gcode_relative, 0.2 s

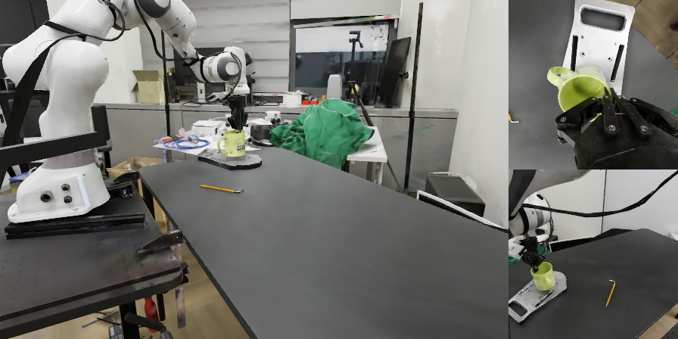R 623 351 115, 2 -3 -100, 82 57 0, 6. Camera 13 -941 413, 44 84 -30, 88 -47 -2

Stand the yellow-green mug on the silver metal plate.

G91 G1 X0.3 Y2.3 Z-5.3 A-0.1 B0.3 C-0.8 S0.0
